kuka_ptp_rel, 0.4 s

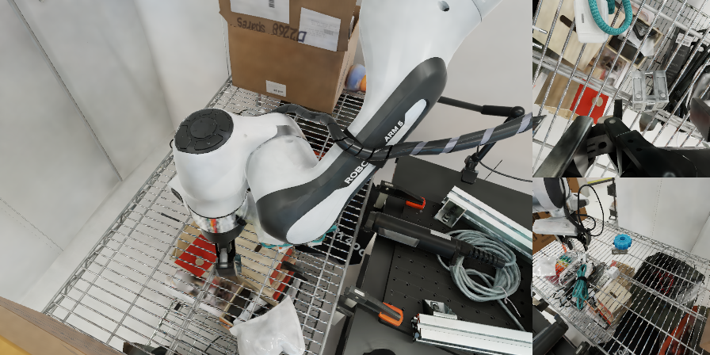R joints -21 49 39 -107 -46 140 16, 596 174 70, 1 0 -100, -51 86 0, 65. Camera 411 381 682, 26 -53 -80, -90 -44 0

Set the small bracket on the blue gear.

PTP_REL {A1 -0.06, A2 0.21, A3 0.11, A4 0.11, A5 -0.20, A6 -0.05, A7 0.11}
GRIP(65.7)
